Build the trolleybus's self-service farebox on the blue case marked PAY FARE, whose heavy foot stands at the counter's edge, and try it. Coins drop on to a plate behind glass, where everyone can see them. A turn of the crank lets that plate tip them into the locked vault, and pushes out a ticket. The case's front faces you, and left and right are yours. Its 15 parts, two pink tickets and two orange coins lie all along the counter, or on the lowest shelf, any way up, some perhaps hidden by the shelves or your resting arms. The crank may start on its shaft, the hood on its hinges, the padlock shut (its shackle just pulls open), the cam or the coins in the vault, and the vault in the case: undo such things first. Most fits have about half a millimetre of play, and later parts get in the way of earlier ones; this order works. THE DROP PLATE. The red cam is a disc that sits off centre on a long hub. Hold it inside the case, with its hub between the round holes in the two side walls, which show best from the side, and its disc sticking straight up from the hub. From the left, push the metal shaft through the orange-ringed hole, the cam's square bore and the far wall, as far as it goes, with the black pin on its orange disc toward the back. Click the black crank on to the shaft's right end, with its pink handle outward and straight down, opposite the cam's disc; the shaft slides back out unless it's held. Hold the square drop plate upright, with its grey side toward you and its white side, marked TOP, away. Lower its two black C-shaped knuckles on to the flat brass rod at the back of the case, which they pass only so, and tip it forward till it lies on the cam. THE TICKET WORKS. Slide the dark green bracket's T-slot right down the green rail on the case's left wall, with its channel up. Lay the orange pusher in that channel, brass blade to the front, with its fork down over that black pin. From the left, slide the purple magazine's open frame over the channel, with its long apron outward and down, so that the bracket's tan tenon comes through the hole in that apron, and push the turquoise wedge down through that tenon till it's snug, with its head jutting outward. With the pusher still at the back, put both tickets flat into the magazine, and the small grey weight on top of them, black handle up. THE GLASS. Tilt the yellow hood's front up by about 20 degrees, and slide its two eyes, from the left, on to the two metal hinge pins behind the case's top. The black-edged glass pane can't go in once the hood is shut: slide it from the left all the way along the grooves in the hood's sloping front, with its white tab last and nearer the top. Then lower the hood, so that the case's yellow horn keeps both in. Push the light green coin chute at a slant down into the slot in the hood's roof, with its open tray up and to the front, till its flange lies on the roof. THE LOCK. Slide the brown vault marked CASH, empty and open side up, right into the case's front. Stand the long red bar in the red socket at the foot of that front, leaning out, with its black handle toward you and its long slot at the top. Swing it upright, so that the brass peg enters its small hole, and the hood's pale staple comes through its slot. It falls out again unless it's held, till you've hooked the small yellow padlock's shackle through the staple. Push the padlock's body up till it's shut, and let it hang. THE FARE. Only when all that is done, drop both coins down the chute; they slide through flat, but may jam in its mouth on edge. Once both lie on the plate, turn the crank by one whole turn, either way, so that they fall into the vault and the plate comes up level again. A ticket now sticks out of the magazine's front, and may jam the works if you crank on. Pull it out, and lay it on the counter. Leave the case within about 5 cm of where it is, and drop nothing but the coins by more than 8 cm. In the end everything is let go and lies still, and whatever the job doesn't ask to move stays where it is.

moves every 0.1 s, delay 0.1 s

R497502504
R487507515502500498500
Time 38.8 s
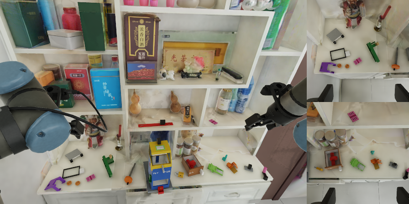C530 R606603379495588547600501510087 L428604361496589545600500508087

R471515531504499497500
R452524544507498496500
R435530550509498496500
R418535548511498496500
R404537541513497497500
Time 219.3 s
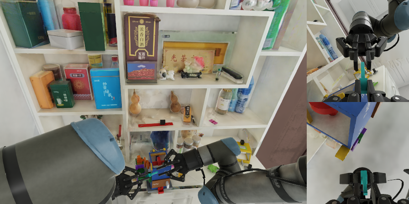C530 R513650363411545493531549418020 L502655362594491533532550420012

R508497500
hold
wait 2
R509498511498505499500
R534490539495518496500
R571479570490535493500
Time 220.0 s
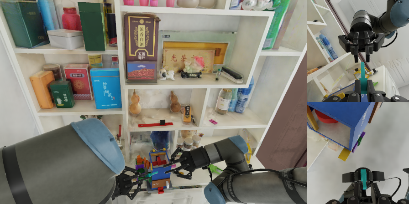C530 R520648366411546496527546416020 L502655362594491533532550420012

R606470584486548491500
R625467575485552493500
R621468553487547495500
R587477529492532498500
R542488511496515499500
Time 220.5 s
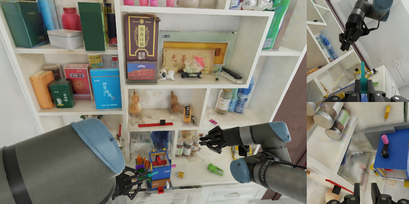C530 R565636397431559542468528409020 L502655362594491533532550420012

R511497503499504500500
hold
hold
hold
R504499510497504500500
R516497534490513499500
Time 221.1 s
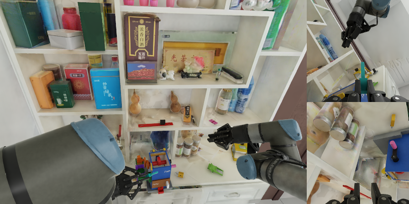C530 R572634399435561546461526412020 L502655362594491533532550420012

R532496563481525498500
R548495580475534497500
R555496579475538497500
R553496565479534497500
R538497542486524498500
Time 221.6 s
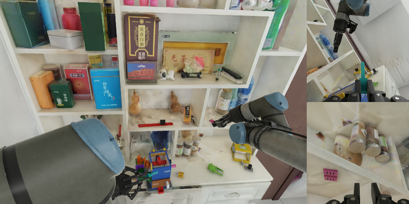C530 R589632428459578548427504432020 L502655362594491533532550420012

R519499519493511499500
R505500505498503500500
hold
hold
hold
R499504504500500500528
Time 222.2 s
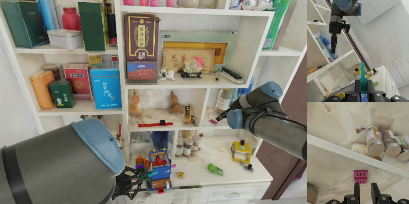C530 R596632435468582547417499444020 L502655362594491533532550420012

R498506506500500500528
R497507508500500500527
R497506508500500500513
R497506508
R497505507
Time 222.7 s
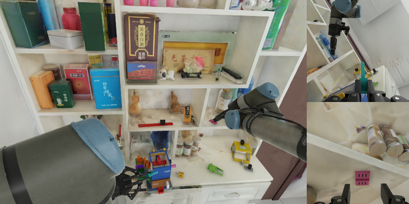C530 R595634438468582546417499444047 L502655362594491533532550420012

R497505505
R498504505
R499504504
R499504504
R498503503
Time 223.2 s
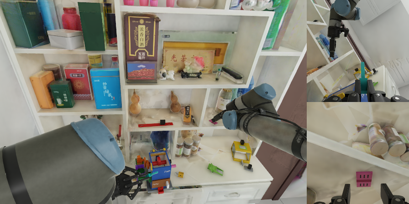C530 R594636440468582546417499444047 L502655362594491533532550420012

R498503503
R498503502
R499503502
R499503502
R499503502
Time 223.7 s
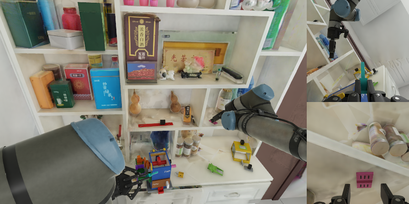C530 R593637441468582547417499444047 L502655362594491533532550420012

R499503502
R499503502
R499502502
R499502502
R499502502
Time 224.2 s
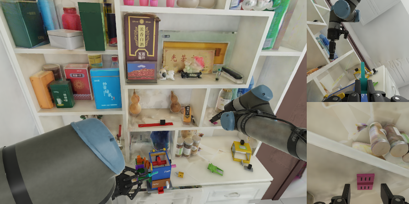C530 R593638442468582546417499444047 L502655362594491533532550420012

R499503502
R498503502
R498502502
R499503501
hold
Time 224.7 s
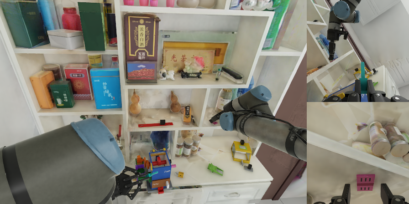C530 R592639443468582547417499444047 L502655362594491533532550420012

hold
hold
hold
R500501500500500500460
R500500500500500500460
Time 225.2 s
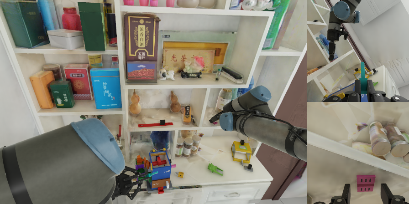C530 R592640443468582547417499444047 L502655362594491533532550420012

R500500500500500500460
R500500500500500500470
R500501500500500500486
R500500500500500500493
hold
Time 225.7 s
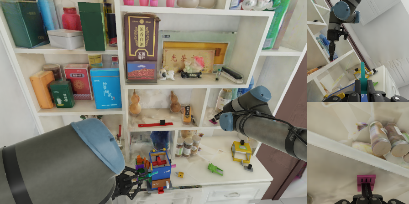C530 R592640443468582547417499444000 L502655362594491533532550420012

hold
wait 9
R500500500500500500540
R500500500500500500540
R500500500500500500540
R500501500500500500533
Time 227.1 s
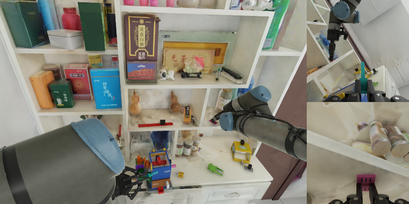C530 R592639443468582547417499444020 L502655362594491533532550420012

R500501500500500500520
R500500500500500500507
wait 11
R502496496
R503491493
R505487490
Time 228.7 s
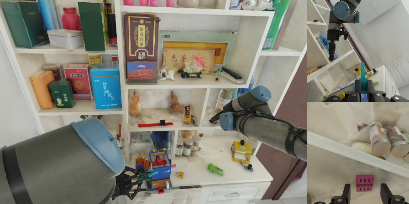C530 R592639443468582547417499444047 L502655362594491533532550420012

R505488490
R505489489
R504490488
R504489487
R504490488
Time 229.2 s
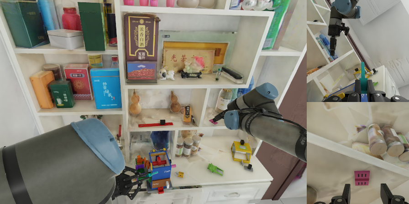C530 R594634438468582547417499444047 L502655362594491533532550420012

R503494492
R502498496
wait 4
R498503504
R498506507
R497508509
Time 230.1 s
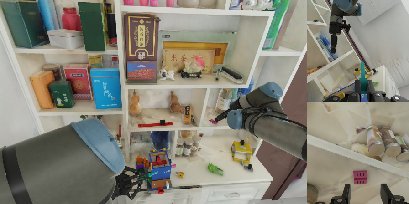C530 R595632436468582547417499444047 L502655362594491533532550420012

R497507509
R497506508
R498505508
R498504507
R498504507
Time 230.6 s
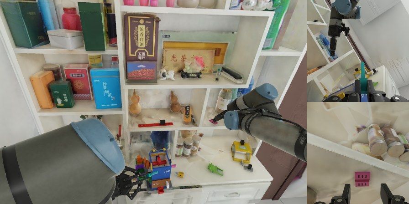C530 R594635439467582547417499444047 L502655362594491533532550420012

R498504505
R499504504
R499504504
R499504504
R498504504
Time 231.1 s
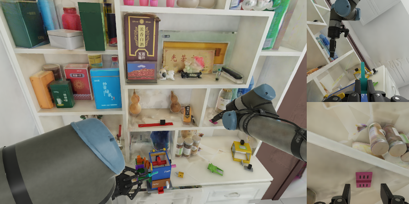C530 R594637441467582547417499444047 L502655362594491533532550420012

R498503503
R498503503
R499503503
R499503503
R499503503
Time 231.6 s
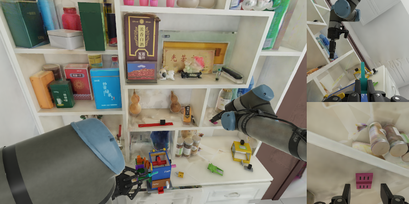C530 R593638442467582547417499444047 L502655362594491533532550420012

R499503503
R499503503
R499503503
R499503503
R499503503
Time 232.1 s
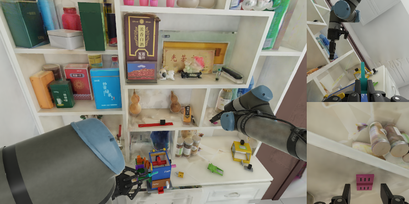C530 R593639442467582547417499444047 L502655362594491533532550420012

R499502503
R499502503
R499502502
R499501502
hold
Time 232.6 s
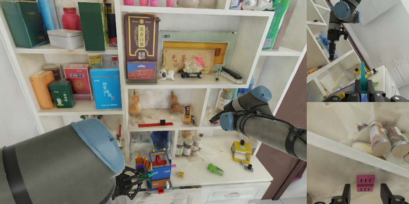C530 R592639443467582547417499444047 L502655362594491533532550420012

hold
R500501501500500499460
R500501500500500500460
R500500500500500500460
R500500500500500500470
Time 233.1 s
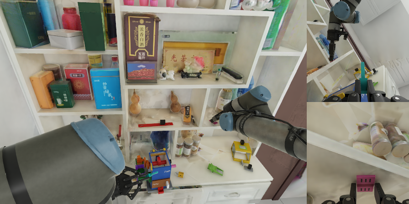C530 R592640443468582547417499444021 L502655362594491533532550420012

R500501500500500500487
R500501500500500500493
hold
hold
hold
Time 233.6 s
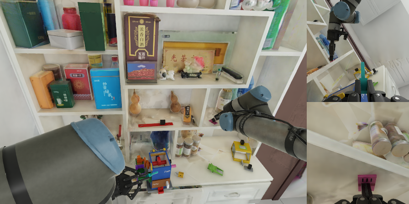C530 R592640443468582547417499444000 L502655362594491533532550420012

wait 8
R500500500500500500540
R500500500500500500540
R500500500500500500540
R501501500500500500533
R500500500500500500520
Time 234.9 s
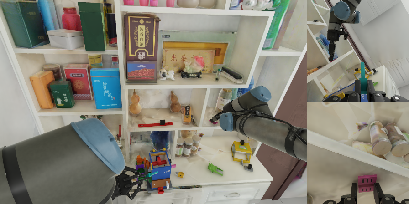C530 R592640443468582547417499444034 L502655362594491533532550420012

R500499500500500500507
hold
hold
hold
hold
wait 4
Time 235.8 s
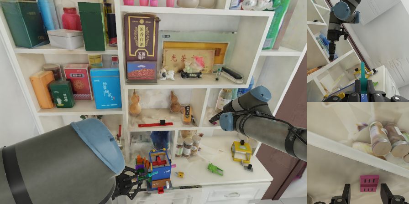C530 R592640443468582547417499444047 L502655362594491533532550420012

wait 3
R502496497
R504491493
R505488490
R505489490
R505491489
R505491488
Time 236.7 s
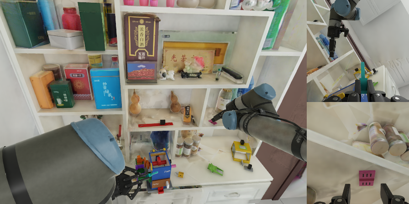C530 R594635440468582547417499444047 L502655362594491533532550420012

R505491487
R505492488
R503496492
R502500497
R500502499
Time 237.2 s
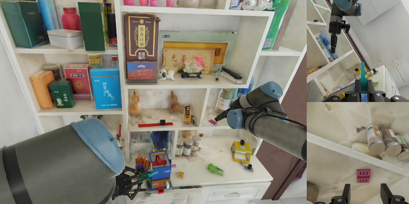C530 R596631436468582547417499444047 L502655362594491533532550420012

R500502499
R500502499
R501502500
R500502500
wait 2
R498504503
R497506506499500499500
R496508508
R496506507
R496505506499500499500
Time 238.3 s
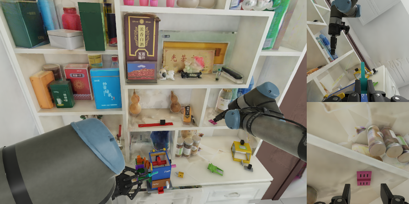C530 R595634437468583546417499444047 L502655362594491533532550420012

R496504506
R497504506
R498504505
R498502504500499500500
R498502504
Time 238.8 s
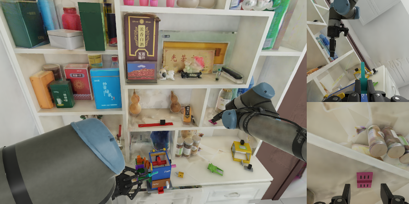C530 R593636440469584545417499444047 L502655362594491533532550420012

R498503504
R499503503
R498502503
R498502502
R498503503
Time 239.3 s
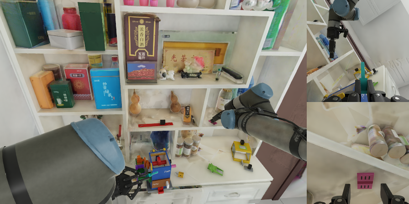C530 R593637441468584545418499443047 L502655362594491533532550420012

R499502502
R499503502
R499502502499500499500
R499503502
R499502502
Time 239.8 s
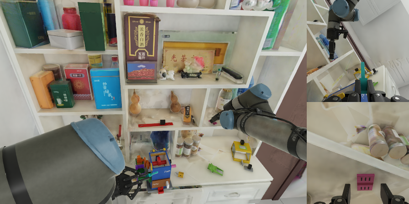C530 R592638442469584544418499443047 L502655362594491533532550420012

R499502502
R499502502
R499502502
R499502502
R499502502
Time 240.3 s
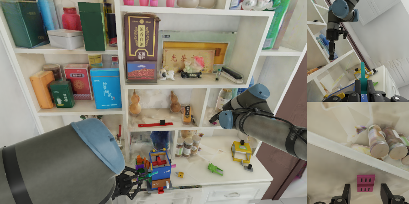C530 R592639442469584544418500443047 L502655362594491533532550420012

hold
hold
hold
hold
R500500501500500500460
R500500500500500500460
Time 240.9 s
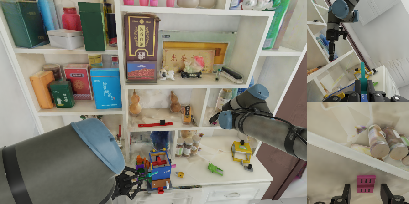C530 R591640442469584544418500443047 L502655362594491533532550420012

R500499500500500500460
R500499500500500500470
R500499500500500500475
R500499500500500500475
R500500500500500500475
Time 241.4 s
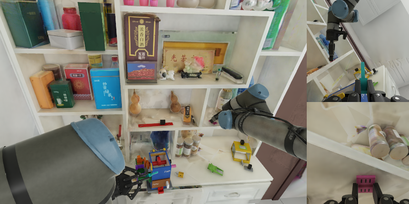C530 R591640443469584544418500443024 L502655362594491533532550420012

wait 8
L499500500503501502490
L497500500512503507490
L493501499526505514490
L490503499538508520490
L485506499547511525490
L480508502552514528490
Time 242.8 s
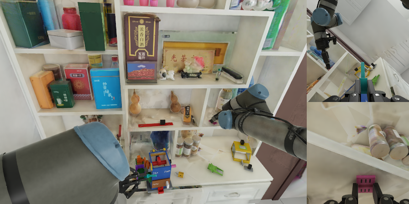C530 R591640443469584544418500443024 L499656361597500524515579440012

L475509504554516530490
L471509508553517531490
L469508510548517529490
L470506512541516526490
L474504511531513521490
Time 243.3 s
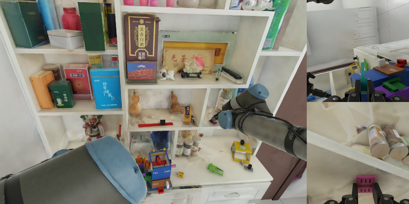C530 R591640443469584544418500443024 L487660363593534512465592517012

L483501507520508514490
L492500503509504506490
L497499501503501501490
hold
hold
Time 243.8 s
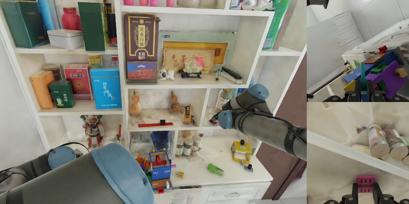C530 R591640443469584544418500443024 L481661366588545512454579541012

hold
L501502501503502502490
L501506503512508506490
L502511507523516512490
L502514511534524517490
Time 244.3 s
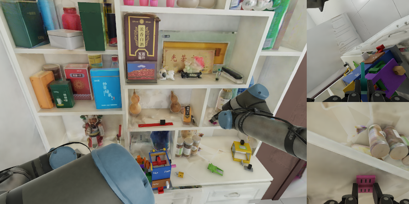C530 R591640443469584544418500443024 L481662366587549512453572550012

L503514515539528520490
L503512518541530520490
L503509519537529518490
L502506517531525515490
L502503511520517510490
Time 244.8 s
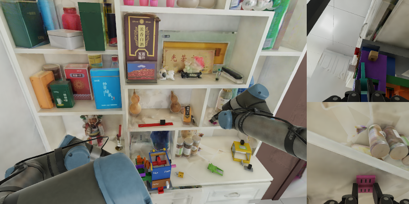C530 R591640443469584544418500443024 L482668374573567511472516595012

L501501505509507504490
hold
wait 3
L502500500500502500490
L503500501499503500490
L503500501499503500490
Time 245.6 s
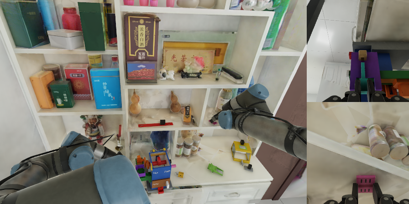C530 R591640443469584544418500443024 L483668376570570511482503598012

L501501501
L500502500
L500503500
L500504500
L500504499
